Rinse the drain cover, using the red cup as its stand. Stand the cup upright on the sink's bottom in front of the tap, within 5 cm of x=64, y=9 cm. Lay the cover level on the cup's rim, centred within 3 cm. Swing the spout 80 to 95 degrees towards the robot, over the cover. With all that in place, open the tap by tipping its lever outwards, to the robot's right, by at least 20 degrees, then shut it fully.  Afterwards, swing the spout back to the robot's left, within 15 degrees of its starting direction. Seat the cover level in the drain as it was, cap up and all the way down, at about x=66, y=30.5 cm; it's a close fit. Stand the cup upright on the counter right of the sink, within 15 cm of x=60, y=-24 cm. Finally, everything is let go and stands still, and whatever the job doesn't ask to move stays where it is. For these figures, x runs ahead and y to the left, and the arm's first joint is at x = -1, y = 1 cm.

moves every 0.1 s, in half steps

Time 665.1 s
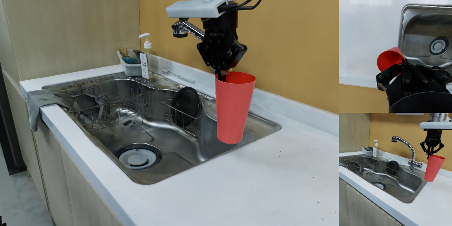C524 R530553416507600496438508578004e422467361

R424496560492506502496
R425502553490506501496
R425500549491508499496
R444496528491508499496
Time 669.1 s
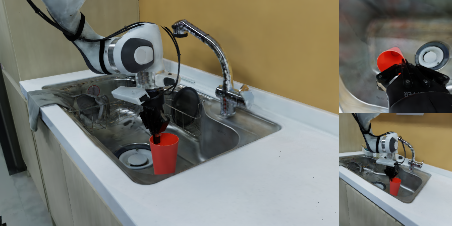C524 R492613453508599489439514578004e420484386

R512508507498506496496
R510508506498504496496
R510508503
R506506501
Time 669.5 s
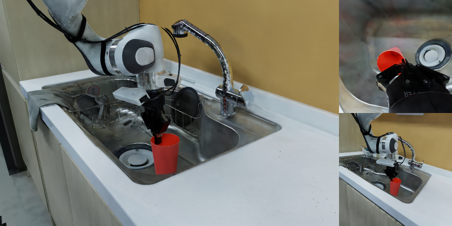C524 R493614454509599488440515579004e420485386

R504502500
hold
R498500496
R499500495
R496500495
R496500495
R496500495
R496500495
R498500496
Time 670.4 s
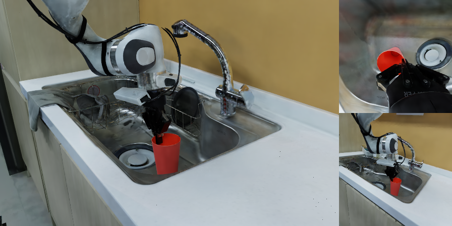C524 R493614454510599488440515579004e421486387

R498500496
R498500496
hold
hold
R499506497
R499510497
R499516497
R499520497
R499526497
R499532497
R499532497
R500500500
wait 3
R500500500500500500531
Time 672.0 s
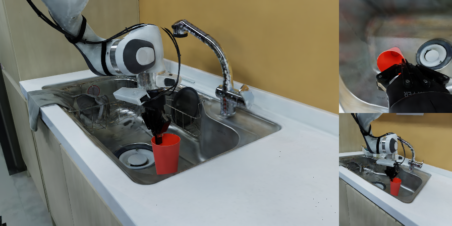C524 R493614454509599487440516579004e420486387

R500500500500500500531
R500500500500500500530
R501498503501500498521
R501496505503500499511
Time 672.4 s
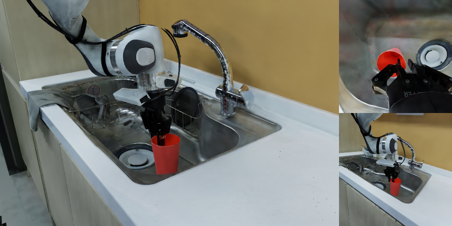C524 R493615454509599487440516579034e420486387

R501496505
R501496505
R502496504
R502496504
R502496504
R502498504
R501498503
